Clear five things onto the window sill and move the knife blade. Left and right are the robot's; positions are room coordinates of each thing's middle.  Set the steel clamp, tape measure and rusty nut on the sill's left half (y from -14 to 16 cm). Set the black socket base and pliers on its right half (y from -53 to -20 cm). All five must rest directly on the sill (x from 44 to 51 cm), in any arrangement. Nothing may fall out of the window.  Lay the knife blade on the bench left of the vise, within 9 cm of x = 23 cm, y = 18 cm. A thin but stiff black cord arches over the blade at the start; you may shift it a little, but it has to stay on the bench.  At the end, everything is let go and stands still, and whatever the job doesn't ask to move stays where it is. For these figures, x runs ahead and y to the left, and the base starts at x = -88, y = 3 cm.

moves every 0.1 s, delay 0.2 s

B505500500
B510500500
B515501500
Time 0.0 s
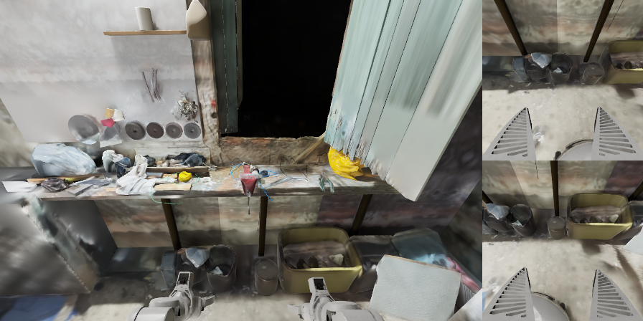C529 R557714345498588548600502501119e550607229 L452711350504585553600497498119e437608230 E500530

B519501500
B521501500
B521501501
B521501501
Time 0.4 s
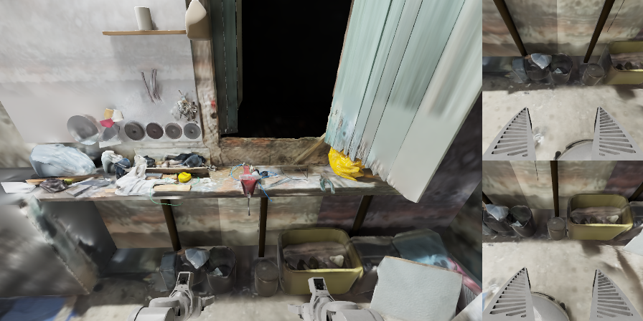C529 R559715347498588548600502500119e551608231 L454712353504585552600497498119e438609232 E500530

B521501501
B521501500
B522502500
B522502501
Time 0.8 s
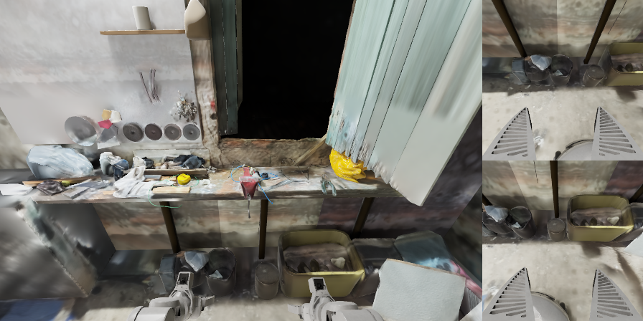C529 R558716347498588548600502501119e551609231 L453712352503585552600497499119e438609231 E500530

B522502501
B522502501
B521502501
B521502501
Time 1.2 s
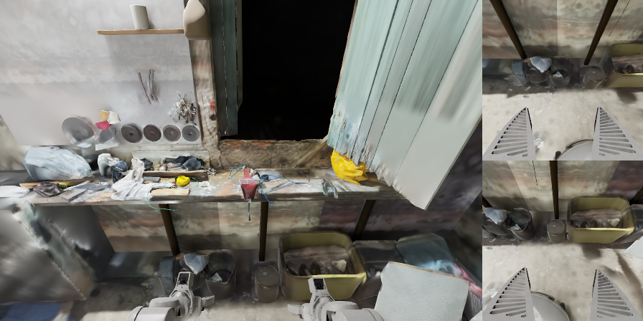C529 R558715348498588548600502500119e550608232 L453712355504585552600497498119e437609234 E500530

B521502501
B521503501
B522503501
B522503501
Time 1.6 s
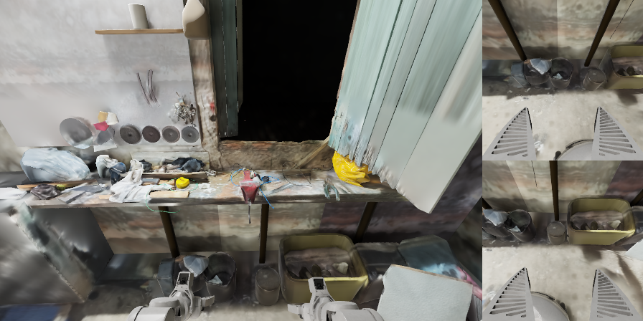C529 R559716346498588548600502501119e551609231 L453712352504585552600497498119e438609231 E500530

B522503501
B522502501
B521502501
B521502501
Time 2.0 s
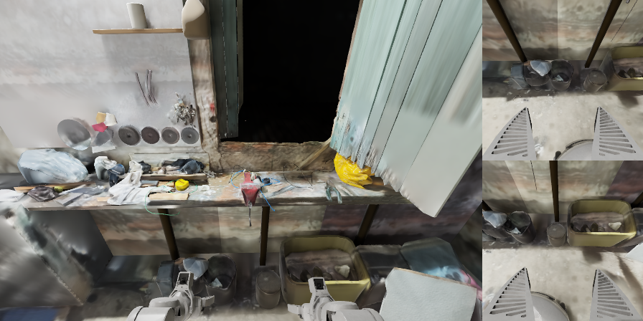C529 R558716348498588548600502500119e551609232 L453713354504585552600497498119e438610233 E500530

B521502501
B521503501
B522503501
B522503501
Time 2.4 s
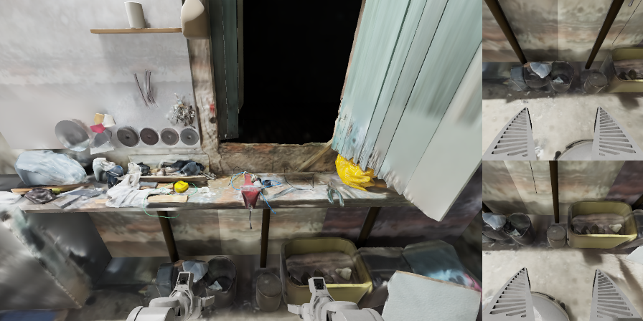C528 R556717347498588548600502501119e550611232 L451714352503585552600497499119e437611231 E500530

B522502501
B522502501
B521502501
B521502501
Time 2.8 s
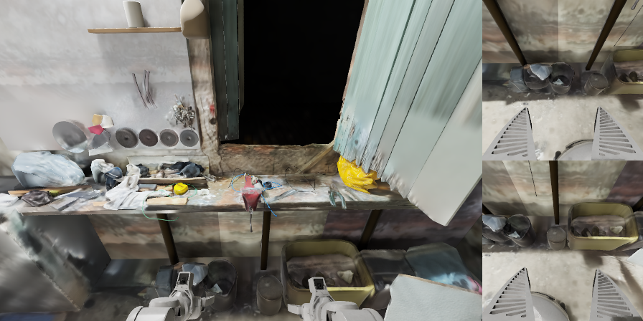C529 R558715345498588548600502500119e550608230 L453712352504585552600497498119e437609231 E500530

B521503501
B521503501
B522503501
B522503501
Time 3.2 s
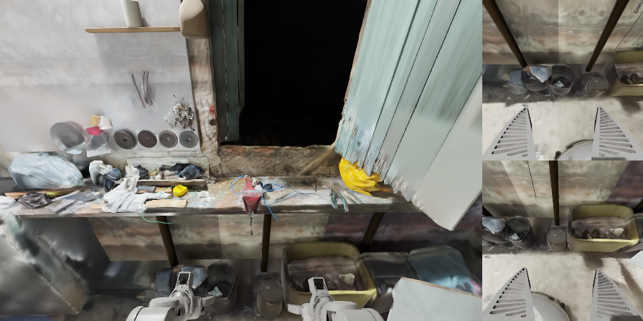C529 R559716347498588548600502500119e551609232 L454713354504585552600497498119e438610233 E500530

B522502501
B522502501
B521502501
B521502501
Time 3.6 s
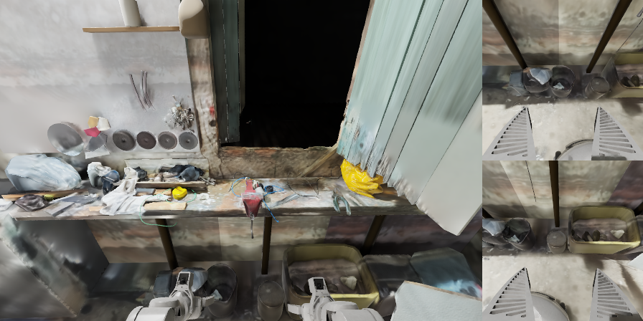C529 R561717351498588548600502500119e553610235 L456713358504585552600497498119e440611237 E500530

B521503501
B521503501
B522503502
B522503502
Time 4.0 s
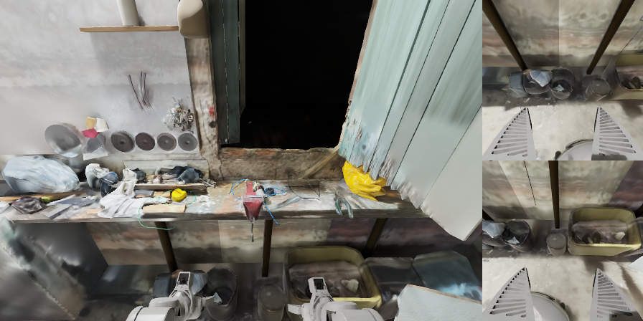C528 R559714349498588548600502500119e551607233 L453711355504585552600497498119e438608234 E500530

B522502501
B522502501
B521502501
B521502501
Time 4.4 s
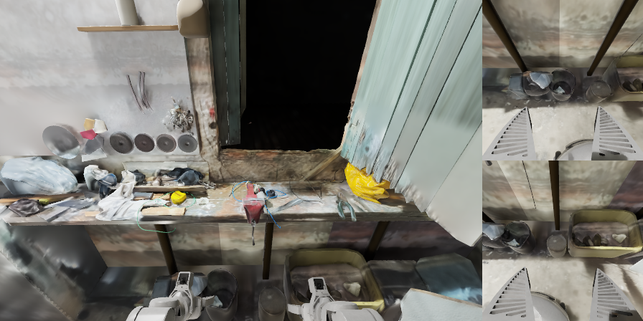C529 R560717348499588548600502499119e551611232 L455714355504585552600497497119e438611234 E500530

B521503501
B521503501
B522503501
B522502501
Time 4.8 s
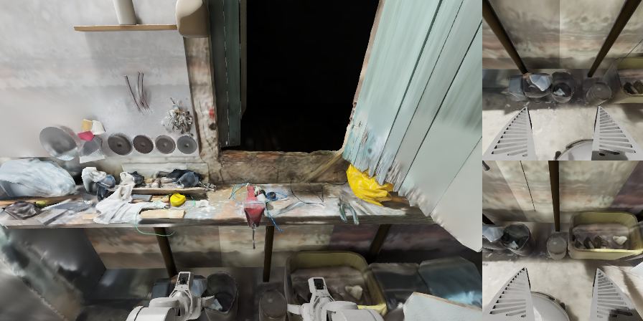C528 R561717353498588548600502500119e553610237 L456714359504585552600497498119e440611238 E500530

B522502501
B522502501
B521502501
B521503501
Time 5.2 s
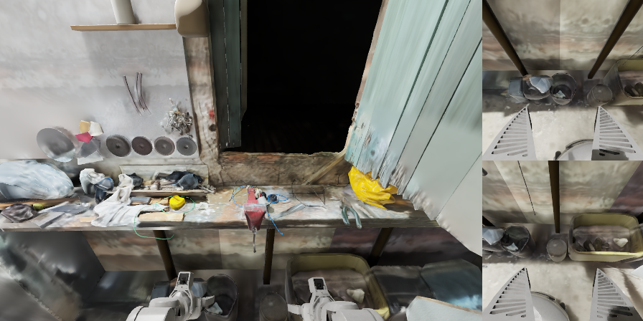C529 R558718348498588548600502501119e550611232 L452714354504585552600497498119e437611233 E500530

B521503501
B521503501
B522503501
B522502501
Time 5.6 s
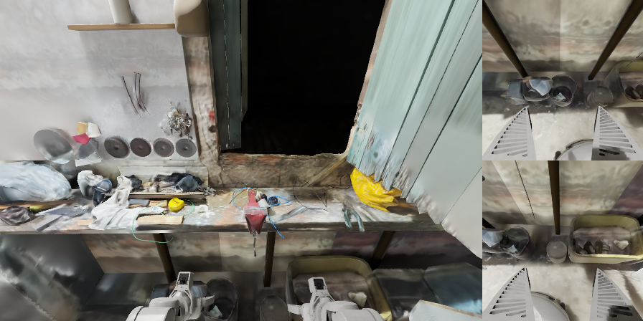C529 R558715350499588548600502500119e549608234 L452712357504585552600497497119e436609236 E500530

B522502502
B517502501
B512502501
B507502501
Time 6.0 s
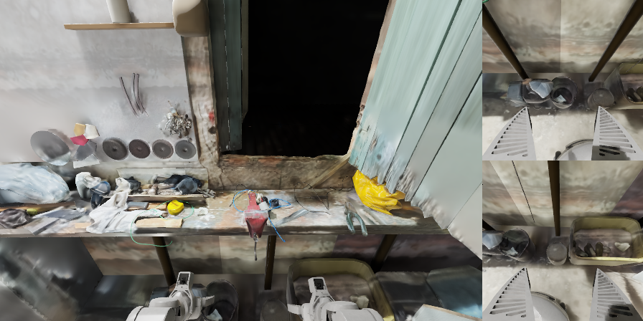C529 R560716347498588548600502500119e552609230 L455712353504585552600497498119e439609232 E500530

hold
hold
hold
hold
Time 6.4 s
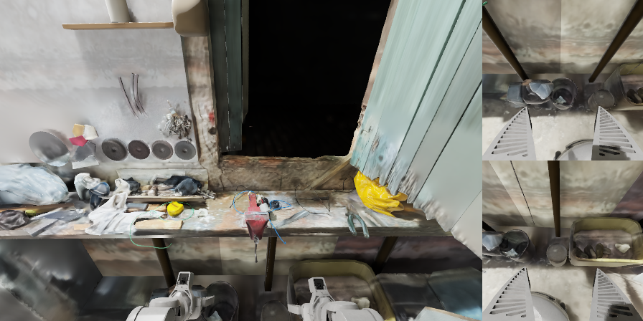C529 R559717345499588548600502499119e552610232 L453713353504585552600497497119e434610235 E500530

R499494500497495501500 L493491501495504498500
R498489500493489501500 L485482503490507497500
R499479504488481501500 L471467509485511496500
R500473506485476502500 L466458511481515494500
R508469509484474501500 L456453515481515495500
R512469509484474500500 L443452513480515498500e410395599
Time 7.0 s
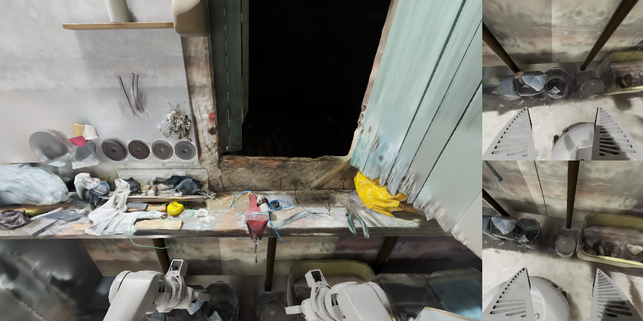C529 R554711344484594531597509524119e565610243 L451704353521592533597484483119e420602251 E500530

R517467513485475499500 L434444512483511499500e428390585
R524465514484473498500e560440594 L415433519488504502500e445394564
R528459525485475499500e534434592 L420429526500495506490e458423519
R520456529486475501500e505437585 L444434527509491507490
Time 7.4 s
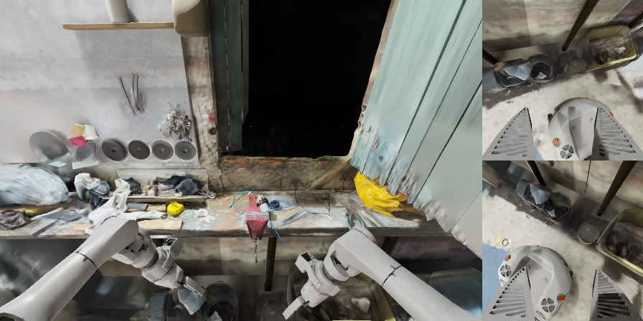C529 R550703339474597497580523555119e587599271 L439690352530595507592474471119e396579273 E500530

R513450533486473502500e481441579 L467450509514489507488
R506446535487471504500e456450570 L474458498517486508493
R497434542494473506488e464449556 L479465488519483509488e479491429
R491427542499474508488e479438547 L482467486519482509492e483485431
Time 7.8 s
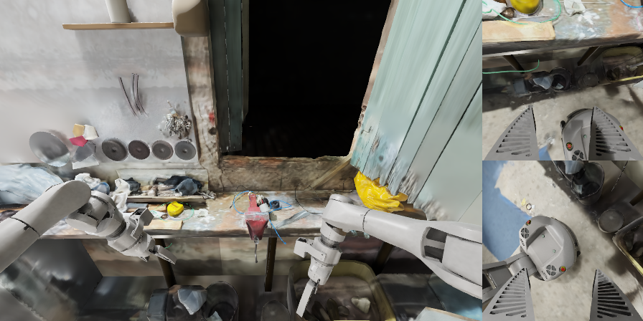C529 R555691342478591465555541572119e590579297 L421662365518593532598487484101e384563266 E500530

R489426549512486509476 L485476486514486508493
R490423556522495510482e563431502 L495489485509491505500
R496428545527506511475e582442476 L501497491504496502500
R501437539528513510484 L503502494
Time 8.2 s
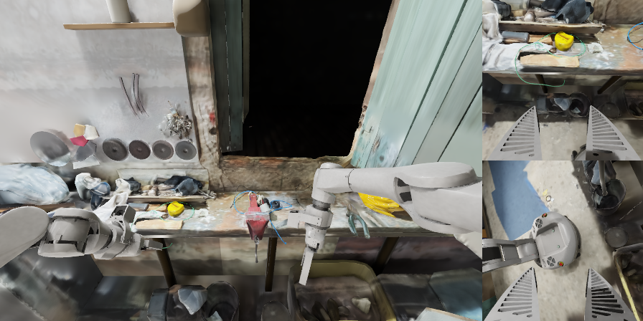C529 R550666357475592469533538586086e592560307 L414649363499583555600499503090e380562246 E500530

R502444533527515510476 L501501498
R504451528525514510485 Le497492500
R504465519519510507486 Le497490501
R503478510513507505494 L502501498
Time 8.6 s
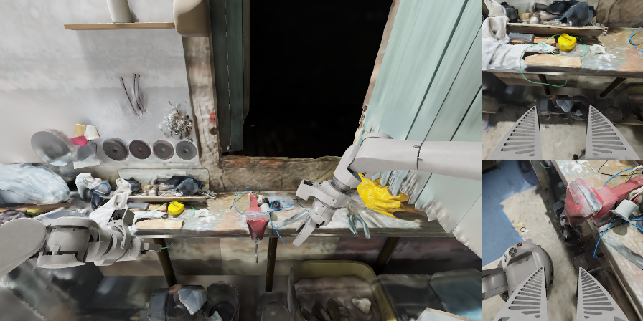C529 R549642373460591513546508589051e616547294 L414649363498583556600500504090e380563243 E500530

R500490503506504503500 L502500499
R500498499
R499501498
R498501498
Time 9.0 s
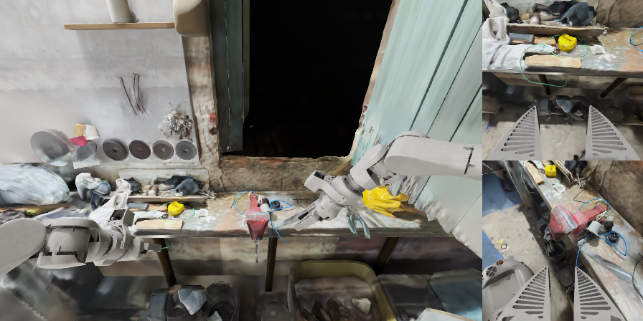C529 R550636376457587526551500586044e624546284 L414649362498583556600500504090e379561243 E500530

R498500498
R499500498
hold
hold
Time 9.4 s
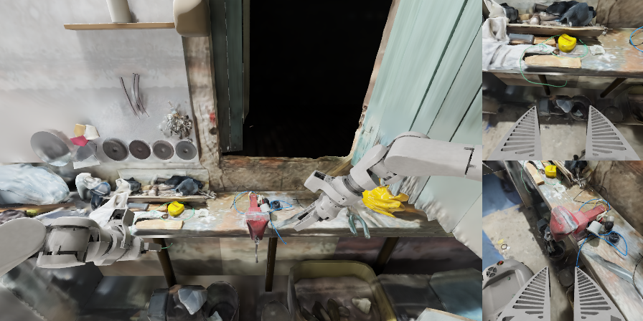C529 R550636376457587526551500586044e624547284 L415649362498583556600500504090e379561244 E500530

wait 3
B506502499
B511502499
B515502499
B519501499
B520501499
B521501499
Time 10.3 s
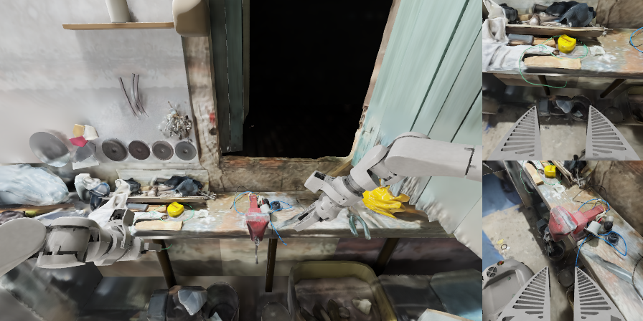C529 R550636377457587526551500586044e624547285 L415649363498583556600500504090e379561245 E500530

B522501499
B522502499
B522502499
B521502499
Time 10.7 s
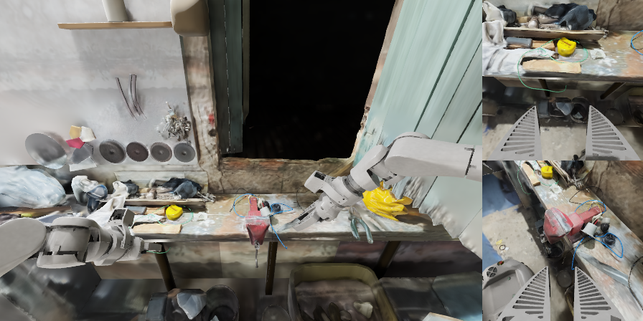C529 R550634375457587525551500586044e625544282 L416647361498583556600500504090e380558242 E500530

B521502500
B521501500
B521501499
B521501499
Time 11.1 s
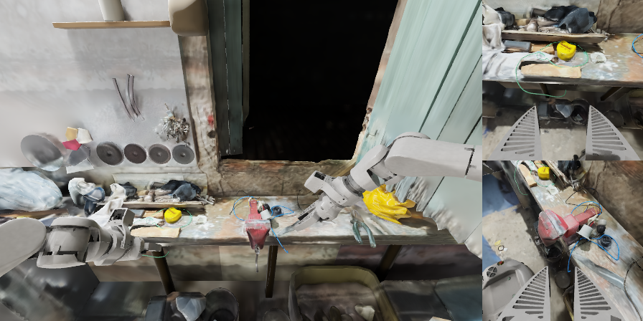C529 R548634379457587525550500587044e624544288 L414647364497583556600500505090e380559244 E500530

B522501499
B522502499
B522502499
B522502499
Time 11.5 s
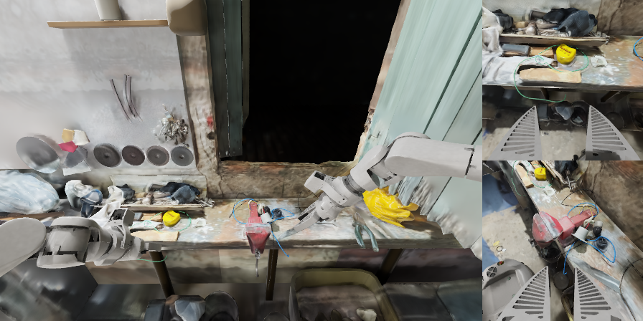C529 R548634378457587525551500586044e622544286 L413647363498583556600500504090e378559244 E500530

B521502499
B521501499
B521501500
B521501500
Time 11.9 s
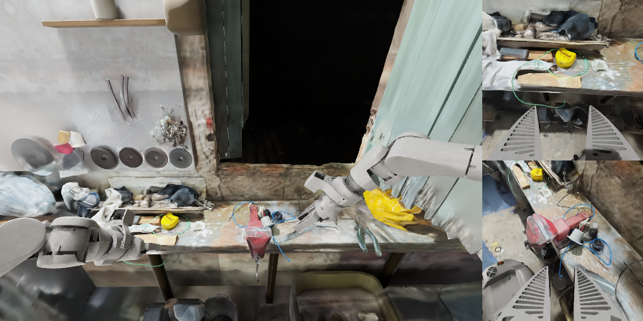C529 R548637376457587525550500586044e623547285 L413650361498583556600500505090e379561242 E500530

B521501499
B522501499
B522502499
B522502499
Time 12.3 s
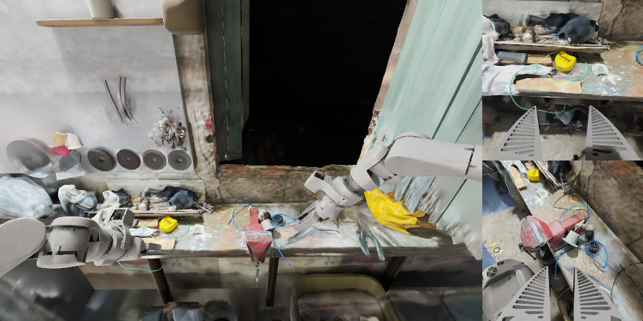C529 R551636378457587525551500586044e626547286 L416649364498583556600500504090e382561245 E500530

B522502499
B521502499
B521501499
B521501499
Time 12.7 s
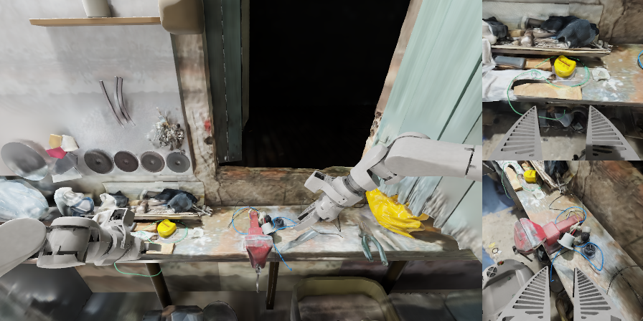C529 R549636379457587525551500586044e624546287 L414649364498583556600500505090e380561245 E500530

B521501499
B521501499
B521501499
B522501500
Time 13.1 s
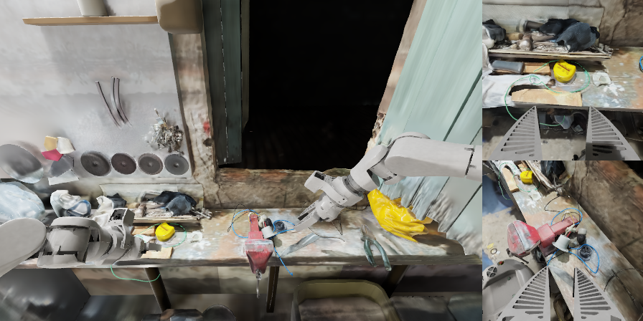C529 R550636377457587525551500586044e625546285 L415649362498583556600500505090e381560243 E500530

B522502499
B522502499
B522502499
B521502499
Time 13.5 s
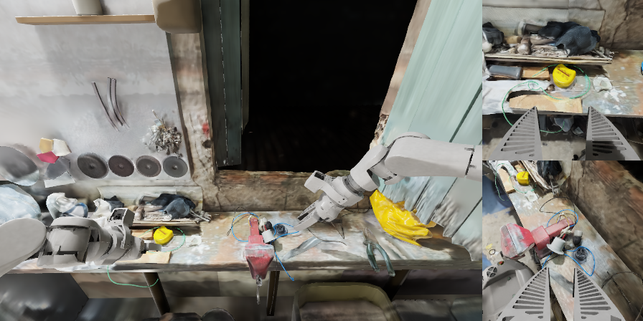C529 R548636377457587525551500586044e623547285 L413650363498583556600500504090e378561244 E500530

B521501499
B521501499
B521501500
B521501500
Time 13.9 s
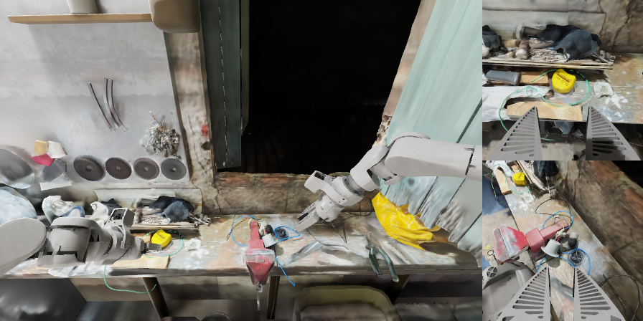C529 R550636376457587525550500587044e625546285 L415649361497583556600500505090e382560241 E500530

B522501499
B522501499
B522501499
B522501499
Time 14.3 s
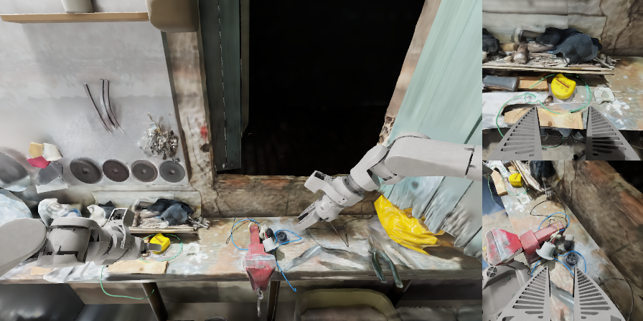C530 R548639375457587525550500586044e623549283 L414652360498583556600500505090e379564241 E500530

B521501499
B521502499
B521502499
B521502499
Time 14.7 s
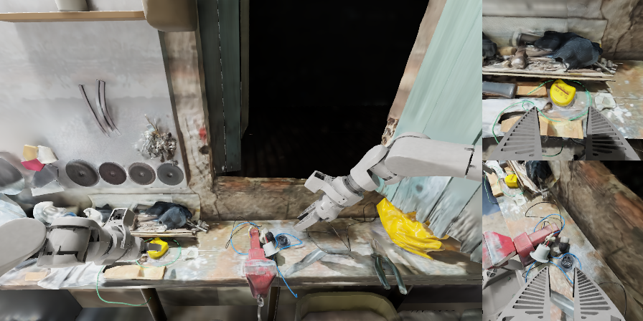C529 R550635378457587525551500586044e625546286 L416649364498583556600500504090e380560245 E500530

B516502500
B512501500
B507501500
hold
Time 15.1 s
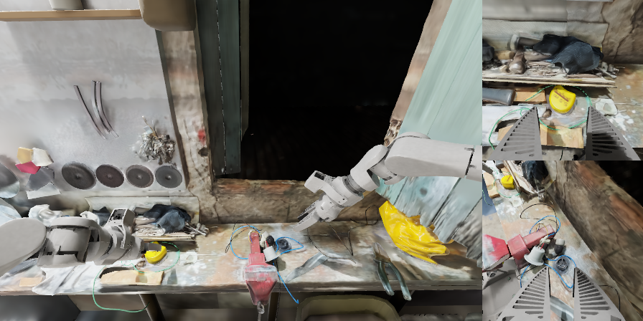C529 R553633379457587525550500587044e628543287 L418646363497583556600500505090e384558244 E500530

hold
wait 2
L500509504
L499518510
L496522517
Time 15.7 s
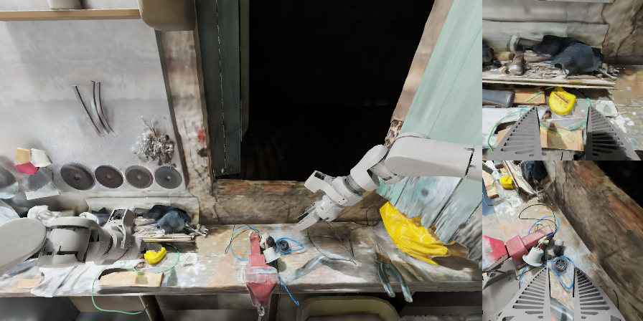C529 R553633378457587525550500587044e628543287 L419648362498583555600499505090e385558244 E500530

L495522520502498500500
L495519519
L497516516
L497512512
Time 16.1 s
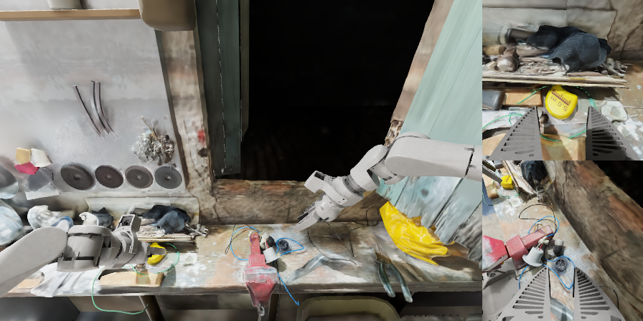C529 R553633378457587525550500587044e628543287 L418659368497583555600499505090e386562248 E500530

L497510509
L497510507
L498510506
L498505505
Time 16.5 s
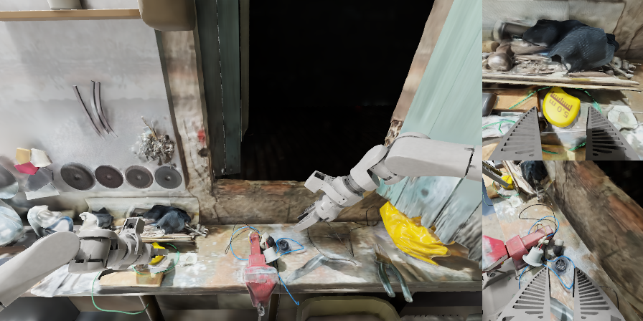C529 R553633378457587525550500587044e628543287 L418664371497583556600499506090e388565251 E500530

L497500503
L497499502500500501493
L497499502500500501493
L497500501500500501486
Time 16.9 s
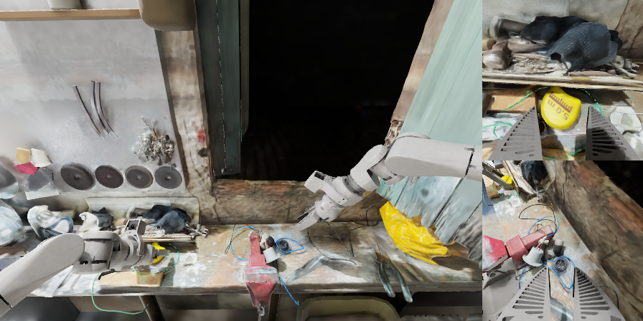C529 R553633378457587525550500587044e628543287 L418665372498583556600499506086e388566252 E500530

L496501499500500501486
L498500499500500501486
L499500499500500500486
L499500499500500500493
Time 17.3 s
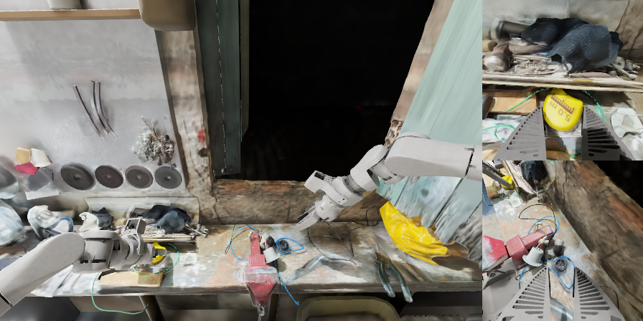C529 R553633378457587525550500587044e628543287 L418665372497583556600500506071e388566252 E500530

L500500500500500500493
L500500500500500500493
hold
L504495498
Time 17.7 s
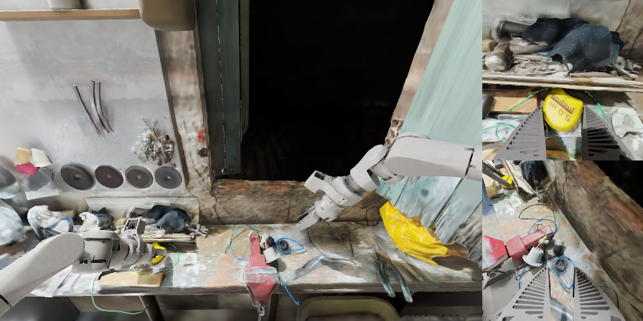C529 R553633378457587525550500587044e628543287 L418665372497583556600500506070e388566252 E500530

L507490497
L514487490
L518488483
L518484481
L515477484
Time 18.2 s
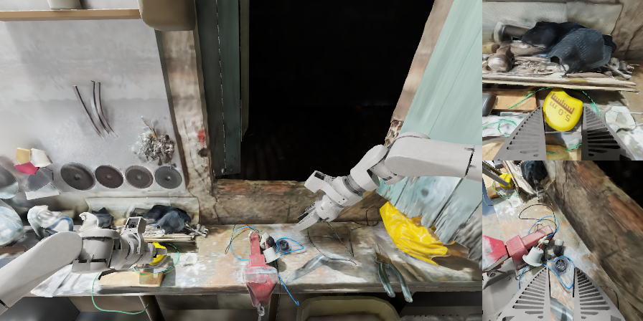C529 R553633378457587525550500587044e628543287 L421661368496583556600500506070e388565250 E500530

L510477489
L508481491
L504489495
L502496498
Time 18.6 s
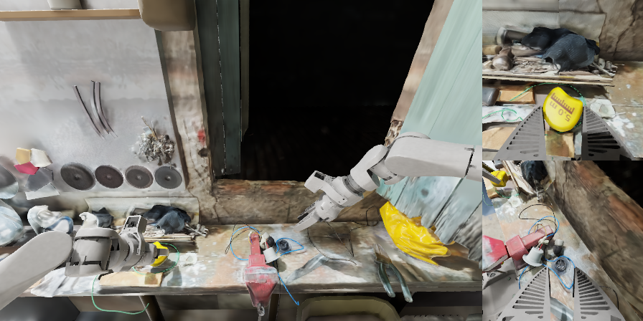C529 R553633378457587525550500587044e628543287 L425652363497583556600500506070e387564246 E500530

L502499499
L502498501
L502498501
L502498501
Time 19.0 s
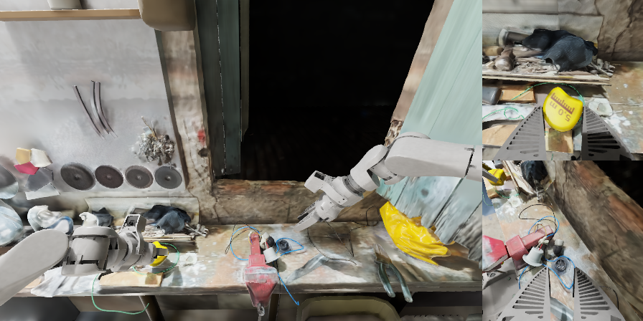C529 R553633378457587525550500587044e628543287 L425652363497583556600500506070e387563246 E500530

L501498501
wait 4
R495511503 L504490503
R491523505 L508480505
R484538507 L514465511501502500490
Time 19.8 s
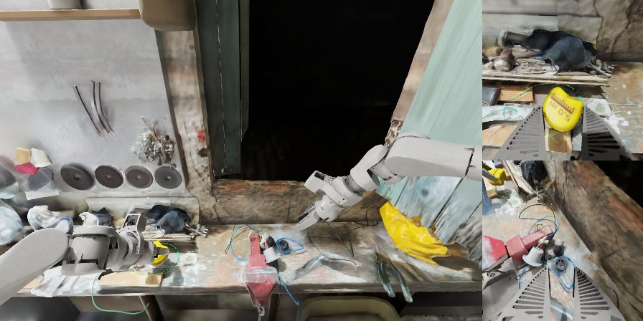C529 R552634379457587525550500587044e627545288 L426650363497583556600499506070e386562247 E500530

R481549507499499500500 L517455515e494475523
R482543504 L522453521502503501490e492456534
R487533503 L524452528504503502490
R494518502 L532457537505503501490
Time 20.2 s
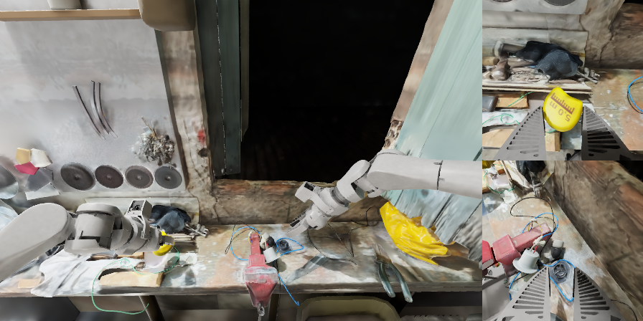C529 R546649382456586525550501587044e623550292 L435638366500584554600498502070e385555256 E500530

R498508500 L539460546506504501490
R501503500 L548462553507505500490e514463563
R501503500 L558462560508505500490e522466569
R502502500 L565464564508506500490e530471572
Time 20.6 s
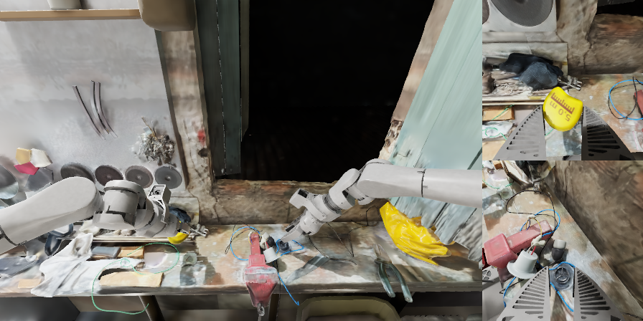C529 R544653382456586524549501587044e621552294 L449632373503584554600499496070e387541274 E500530

R502502500 L570463567509507500490e538477571
L571463567509508500490e543485563
L566468557508507499490
L560485541504506500490
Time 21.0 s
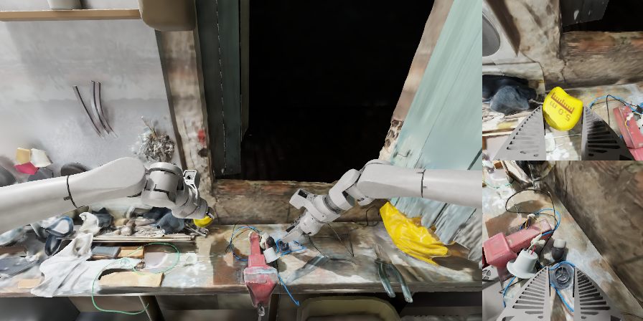C529 R544653382456587524549501587044e621552294 L473625393508580559599499488070e398536296 E500530

L560493535503507500490
L560492535503507500490
L559493534502507500490e549489530
L554494537502506500490e551486526
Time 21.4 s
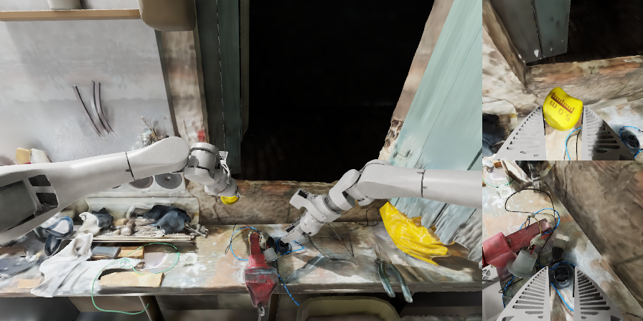C529 R544653382456587524549501587044e621552294 L495621409513578561598499480070e415534312 E500530

L548492541503505500490
L539497540503504500490
L532502538502503500490
L525504537
